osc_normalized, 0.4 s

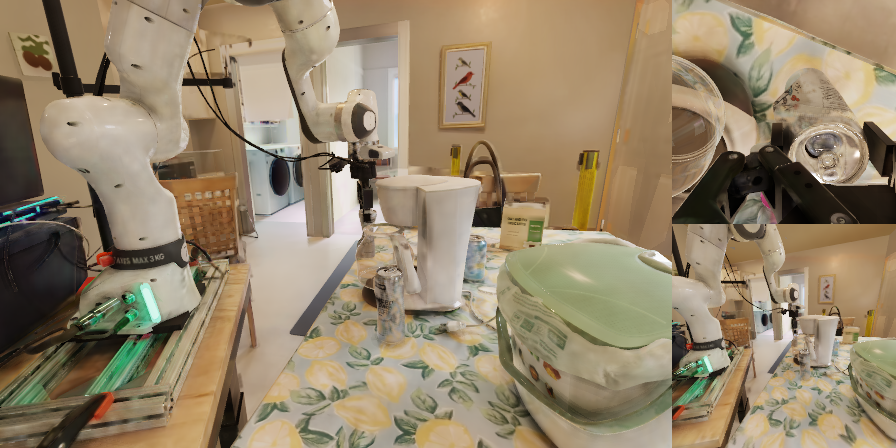R 475 302 183, 1 2 -100, 7 100 2, 61. Camera 276 -625 426, 11 96 -27, 99 -13 -5

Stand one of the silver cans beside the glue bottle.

[0.165, 0.194, -0.064, 0.000, 0.000, 0.000, -0.39]
